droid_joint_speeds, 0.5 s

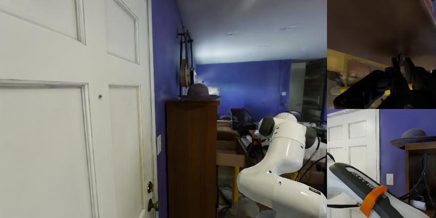R joints -107 49 20 -82 69 136 -1, 817 106 -452, 46 76 -47, 58 14 80, 15. Camera -623 96 101, 87 47 -13, 47 -88 -3

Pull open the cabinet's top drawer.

[0.00, 0.00, 0.00, 0.00, 0.01, -0.01, -0.01, 0.60]
